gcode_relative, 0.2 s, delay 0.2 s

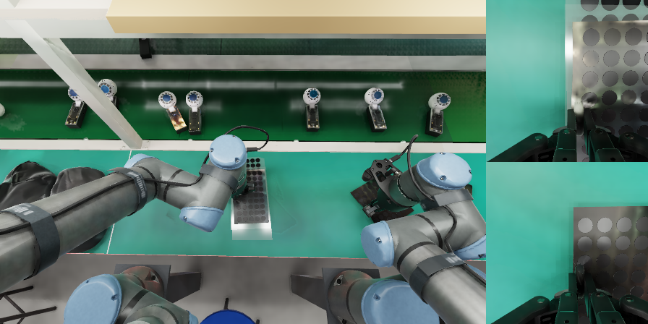R 250 -384 30, -1 0 -100, 50 -86 0, 9. L 291 39 28, 1 0 -100, 6 -100 0, 9. Camera 79 0 758, 41 2 -91, 2 -100 -1

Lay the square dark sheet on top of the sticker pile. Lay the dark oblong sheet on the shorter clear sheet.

T1 G91 G1 X7.0 Y54.7 Z9.8 A0.0 B0.2 C-4.0 S0.0
T2 G91 G1 X0.0 Y0.0 Z2.8 A0.0 B0.2 C0.1 S27.1
